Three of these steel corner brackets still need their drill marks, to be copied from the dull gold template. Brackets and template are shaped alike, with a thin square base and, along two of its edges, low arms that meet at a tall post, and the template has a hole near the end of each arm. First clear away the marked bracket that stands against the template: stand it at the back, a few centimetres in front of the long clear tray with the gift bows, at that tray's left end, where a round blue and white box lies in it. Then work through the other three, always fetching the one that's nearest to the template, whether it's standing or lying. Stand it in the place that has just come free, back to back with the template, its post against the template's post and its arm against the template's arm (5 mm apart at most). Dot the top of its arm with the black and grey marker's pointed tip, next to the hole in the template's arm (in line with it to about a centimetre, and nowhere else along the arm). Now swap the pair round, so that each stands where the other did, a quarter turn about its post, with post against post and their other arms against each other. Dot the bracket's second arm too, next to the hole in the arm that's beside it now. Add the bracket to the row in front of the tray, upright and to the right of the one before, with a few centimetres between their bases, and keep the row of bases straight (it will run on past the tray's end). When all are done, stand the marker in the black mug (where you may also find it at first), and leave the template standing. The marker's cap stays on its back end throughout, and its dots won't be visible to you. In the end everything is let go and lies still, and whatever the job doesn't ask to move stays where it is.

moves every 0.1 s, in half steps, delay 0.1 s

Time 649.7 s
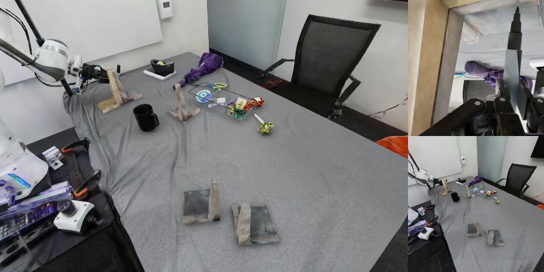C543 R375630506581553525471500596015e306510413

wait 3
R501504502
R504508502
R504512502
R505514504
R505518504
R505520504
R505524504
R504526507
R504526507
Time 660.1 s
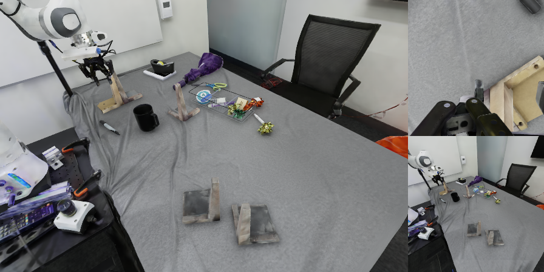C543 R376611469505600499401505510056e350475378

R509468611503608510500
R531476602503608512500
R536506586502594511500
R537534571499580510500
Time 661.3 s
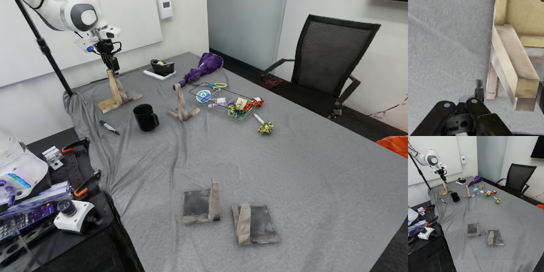C543 R382613487498600502433497574056e355481392

R496506514
R496506509
R494504506
R497502502
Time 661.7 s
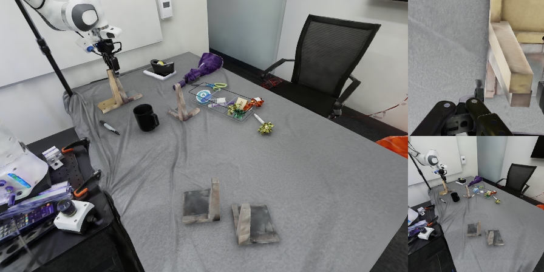C543 R382614489498600502435497576056e355482393

hold
hold
R502498496
R502498496
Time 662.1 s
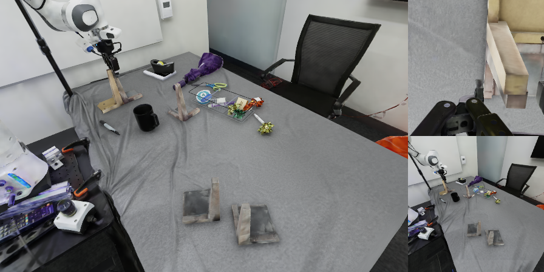C543 R382614489498600502435497576056e355482394

hold
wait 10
R499498498498498501460
R499498498498498501460
R499498498500498500460
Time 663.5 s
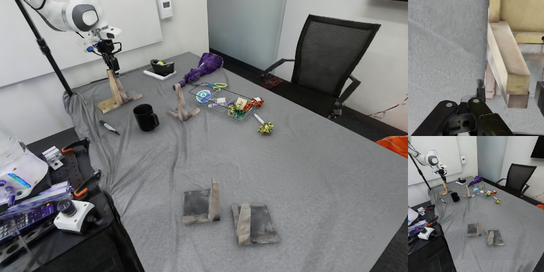C543 R382614489498600502435497576043e355482394

R500498500500498500460
R500498500500498500467
R500498500500498500476
R500500500500498500481
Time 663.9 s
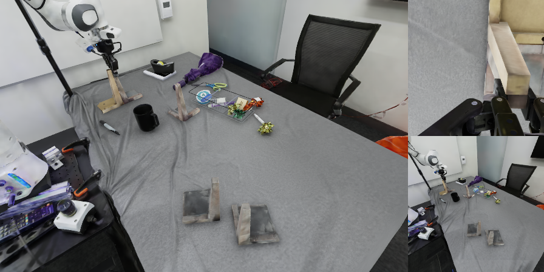C543 R382614489498600502435497576019e355482393

R500500500500498500481
R500500500500500500481
hold
hold
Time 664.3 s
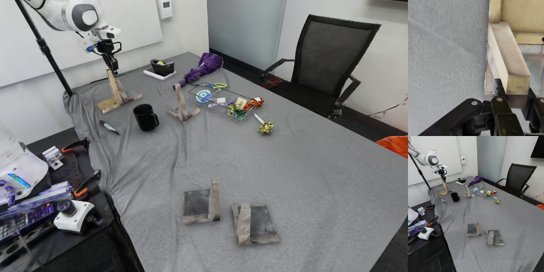C543 R382614489498600502435497576019e355482393

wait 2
R509490508
R519482517
R523456531500496500490
R524432546502492499490
R499418582503474501490
R472412611504456500490
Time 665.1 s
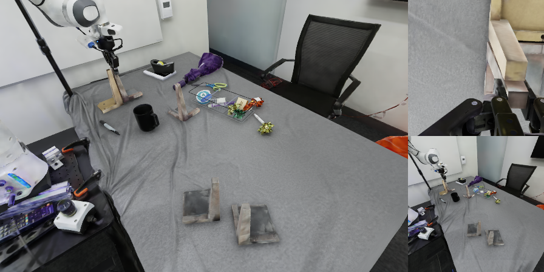C543 R383609492497600500432498573019e355483394

R429436629504436500490
R400466639504422500490
R378504624502414499490
R369528606502410499490
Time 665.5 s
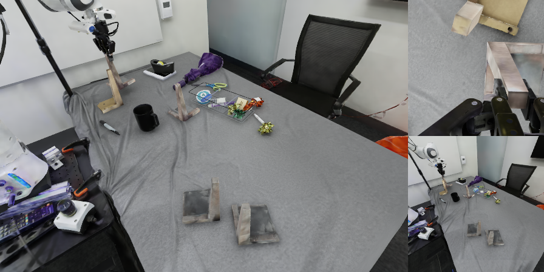C543 R370600507497600501410497544019e354485398

R390544582502424499490
R415548565503438501490
R456544548503462501490
R486538540504480500490
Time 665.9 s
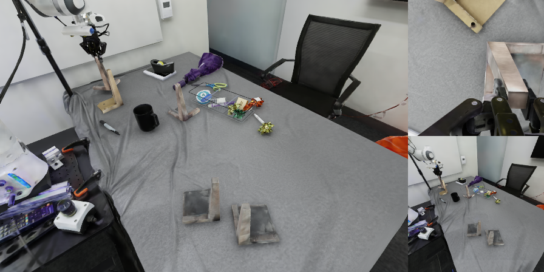C543 R353608513497600498401497511019e352490406

R504530535504492500490
R507524533507496500490
R505518532507498500490
R505512532509498499490
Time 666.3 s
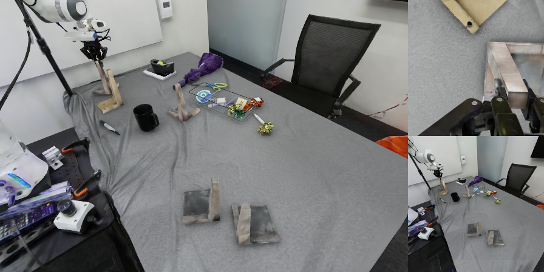C543 R353613514497600497400497508019e353493409

R505506529509500499490
R505502529507500500490
R504502528507500500490
R504500528507500500490
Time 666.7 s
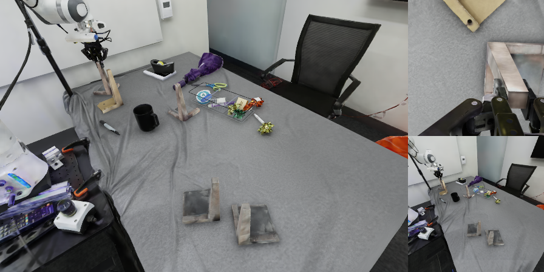C543 R353614514497600497400497507019e353494409

R503500526507500500490
R503500526507500500490
R504500523
R503500517
R502498511
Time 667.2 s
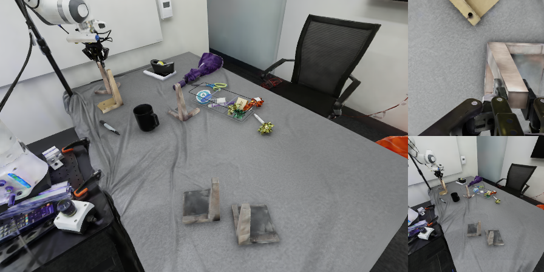C543 R354614517497600500400497507019e353495410

R499496505
R496498500
R496498498
R498498497
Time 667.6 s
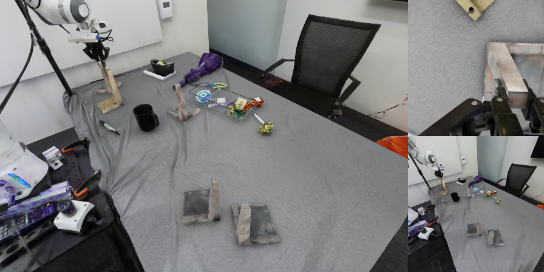C543 R354614518497600500400497507019e353495410

hold
hold
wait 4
R498500497499500498537
R498500497499500498537
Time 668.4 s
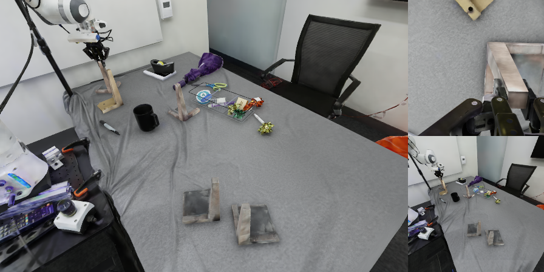C543 R354614518497600501400497507019e353495410

R498500497499500498537
R500504493497500499528
R501510490497500499519
R501512490497500499510
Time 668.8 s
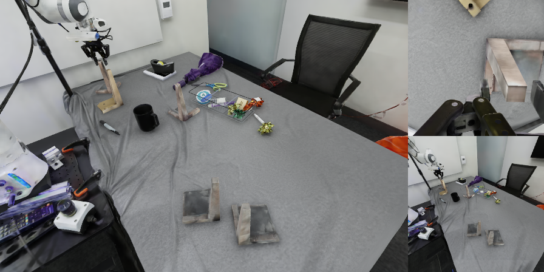C543 R354612519497600502400497507055e353495410

R501512490
R499510491
R501508495
R501506497
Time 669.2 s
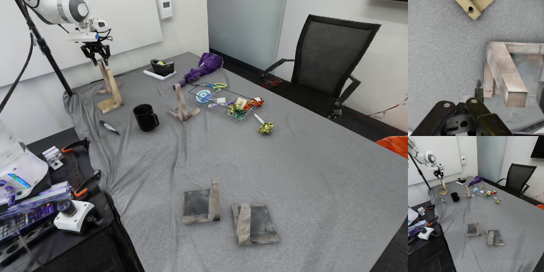C543 R353613518497600500400497506056e353495410

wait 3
R501488502
R501474502
R507440489500492500500
R515406478500482500500
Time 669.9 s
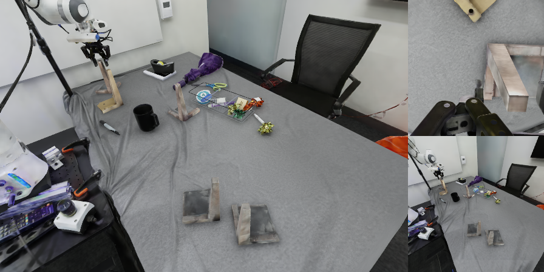C543 R354613517497600500400497506056e353493408

R533390446498458501500
R547388417499438503500
R564424387499424505500
R573460367499416505500
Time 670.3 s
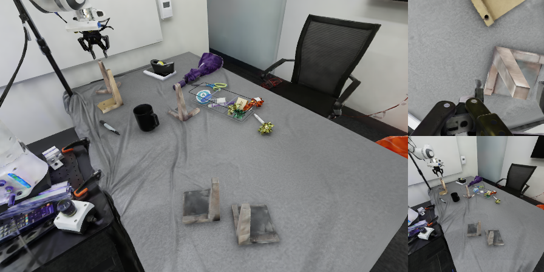C543 R361599511499600499402499482056e354487401

R573504358500416507500
R571532359501420509500
R553560388502436508500
R536578414504450507500
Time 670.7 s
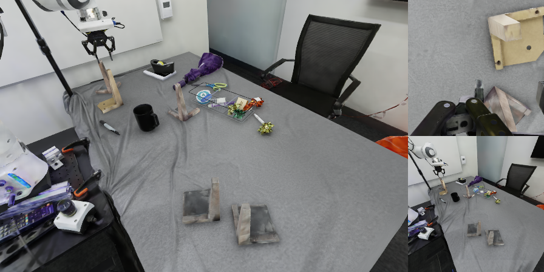C543 R375602491498600494416495446056e356481391

R510570450506468506500
R496558477507480505500
R491532496506488503500
R492514507506492503500
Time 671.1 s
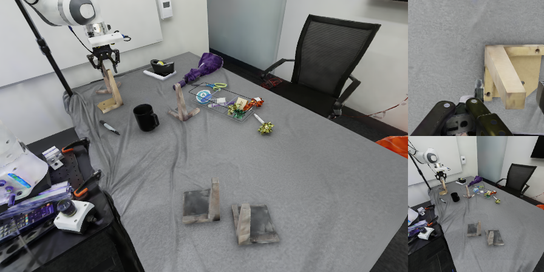C543 R377612484497600494423494436056e358481390

R494502510506494503500
R495498512506496503500
R495496512505496501500
R495496512505498501500
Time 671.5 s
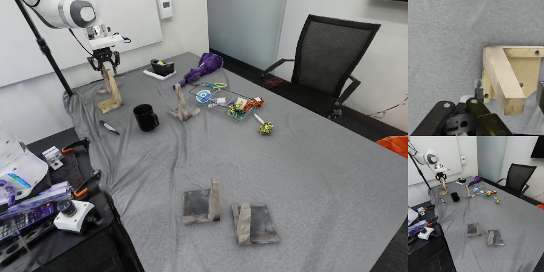C543 R377613484497600494424494435056e358481390

R496498509505498501500
R499498505
hold
hold
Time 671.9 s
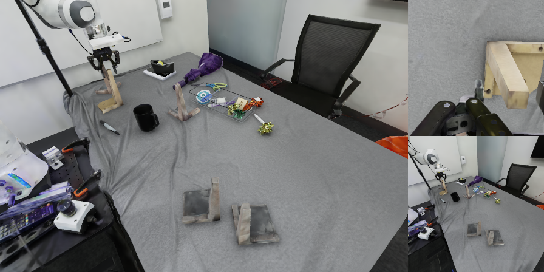C543 R377612485497600496425495434056e358481390

hold
R496500500
hold
hold
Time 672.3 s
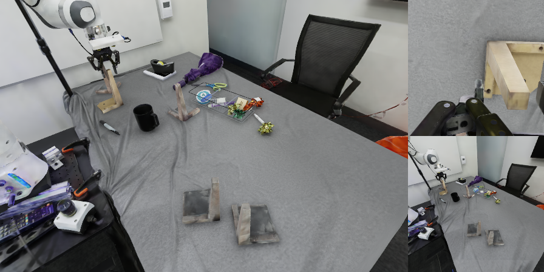C543 R377612485496600497425495434056e358481390

hold
hold
R499498498500500500460
R499498498500500500460
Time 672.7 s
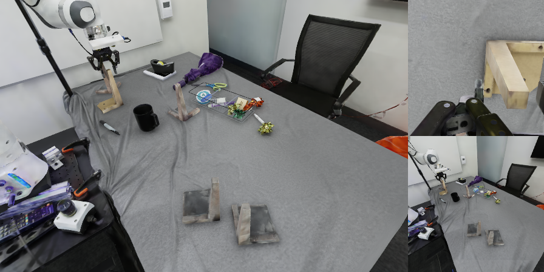C543 R376612485496600497425495434053e358481390

R499498498500500500460
R500498500500500500460
R502498499500500500466
R502498499500500500476
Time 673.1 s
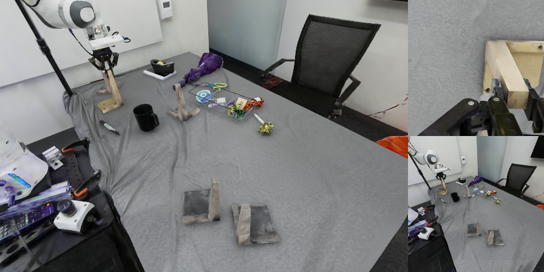C543 R376612485496600497425495434019e358481390

R502498499500500500481
R502498499500500500481
R502498499500500500481
R502498499
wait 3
R502484499
R502468499
R504454500500514500490
R509440499499528498490
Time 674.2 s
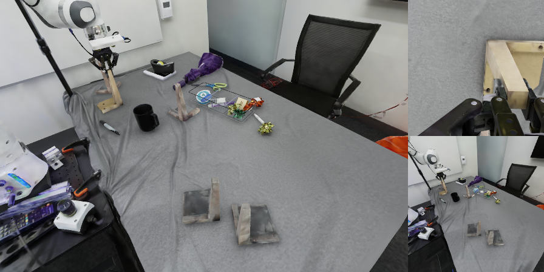C543 R376612485495600497424494435020e358481389

R518442499498556497490
R524448498498580497490
R523460500498590497490
R521470500498592497490
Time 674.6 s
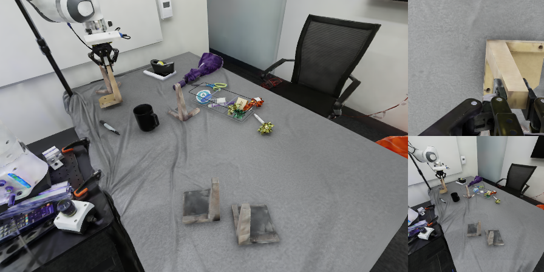C543 R379606485495600499408495460020e357479387

R513478502498600497490
R506482503498608497490
R502482508498610497490
R501480513501610497490
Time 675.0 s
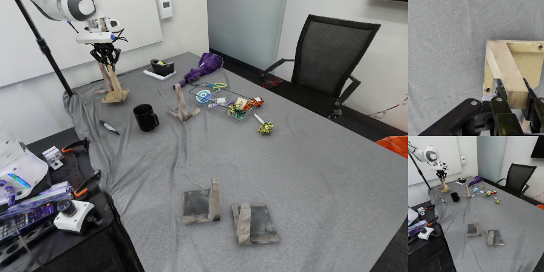C543 R382605484495600499401495509020e357479386

R502482520501610497490
R503484526502612499490
R502494524502598499490
R503502526502582499490
